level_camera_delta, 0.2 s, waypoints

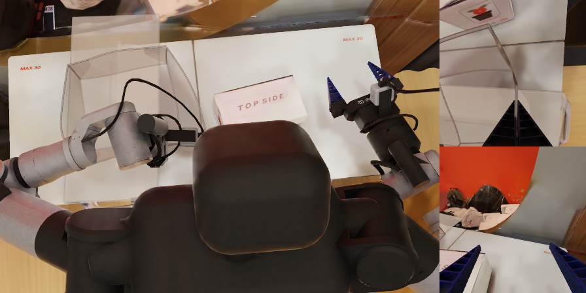R 305 984 333, -36 26 90, 93 1 37, 103. L -139 1097 184, 19 98 10, 3 9 -100, 3. Camera 1239, 0 99 16, 100 0 0

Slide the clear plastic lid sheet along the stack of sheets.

L505500494500504500497
